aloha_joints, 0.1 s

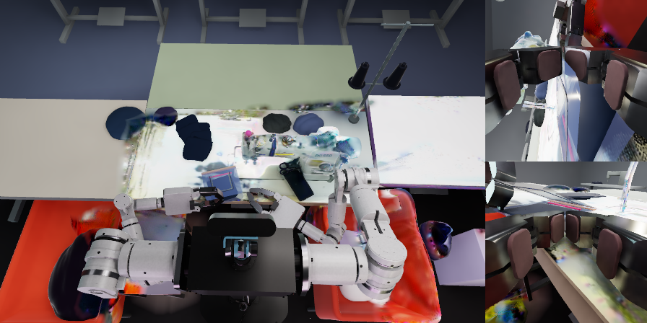R joints -32 87 83 85 -57 -104 -20, 404 -21 19, 58 81 -13, 81 -58 -1, 17. L joints -81 -99 71 -114 -78 103 151, 361 101 58, 17 -97 -15, -32 9 -94, 5. Camera -129 -10 1393, 46 2 -89, 2 -100 -1
[-1.406, -1.722, 1.231, -1.983, -1.367, 1.804, 2.633, 0.05, -0.562, 1.516, 1.449, 1.484, -0.992, -1.822, -0.344, 0.17]

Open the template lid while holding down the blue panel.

[-1.405, -1.718, 1.234, -1.985, -1.365, 1.809, 2.627, 0.06, -0.562, 1.516, 1.449, 1.484, -0.992, -1.822, -0.344, 0.17]
